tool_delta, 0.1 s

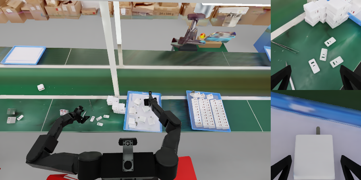R 171 1310 774, -11 77 62, 99 0 17, 81. L -400 1169 552, 53 64 55, 72 -1 -69, 82. Camera 1338, 2 82 57, 100 -2 0

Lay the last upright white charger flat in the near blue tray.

R518497463501502499502 L500500500500500500501
